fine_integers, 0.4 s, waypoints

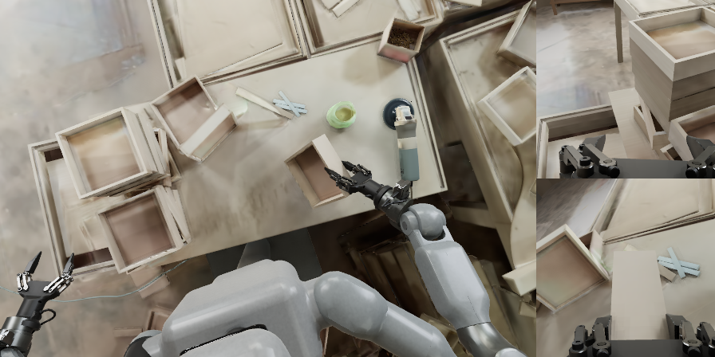R 269 -369 216, 70 43 -57, 18 -88 -44, 56. L 291 455 320, 76 -31 -57, -38 -93 0, 89. Camera 268 -152 1215, 3 -1 -100, -33 -94 0
26886,-36851,21650,-24174,179,-10632,5596,29142,45464,32022,25934,-5059,13487,8940

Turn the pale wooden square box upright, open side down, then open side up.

24612,-35622,17826,-21054,4218,-9693,3636,29142,45464,32022,25934,-5059,13487,8940
